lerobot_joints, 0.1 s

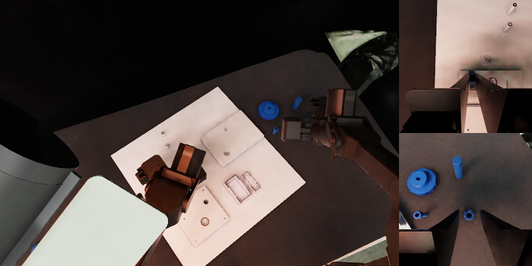R joints -24 98 54 -14 0 0, 367 -411 49, 48 -21 -85, -40 -92 0, 32. L joints -41 115 80 -41 -21 -54, 357 16 47, 41 12 -91, 27 -96 0, 7. Camera 151 -6 778, 39 -14 -91, -36 -93 -1
{"right_j1.pos": -23.6, "right_j2.pos": 98.1, "right_j3.pos": 53.9, "right_j4.pos": -13.9, "right_j5.pos": 0.0, "right_j6.pos": 0.1, "right_grip.pos": 37, "left_j1.pos": -41.5, "left_j2.pos": 115.2, "left_j3.pos": 80.2, "left_j4.pos": -40.9, "left_j5.pos": -21.1, "left_j6.pos": -54.4, "left_grip.pos": 8}

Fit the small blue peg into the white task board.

{"right_j1.pos": -23.6, "right_j2.pos": 98.1, "right_j3.pos": 53.9, "right_j4.pos": -13.9, "right_j5.pos": 0.0, "right_j6.pos": 0.1, "right_grip.pos": 37, "left_j1.pos": -44.0, "left_j2.pos": 114.5, "left_j3.pos": 78.7, "left_j4.pos": -40.6, "left_j5.pos": -22.3, "left_j6.pos": -57.8, "left_grip.pos": 0}
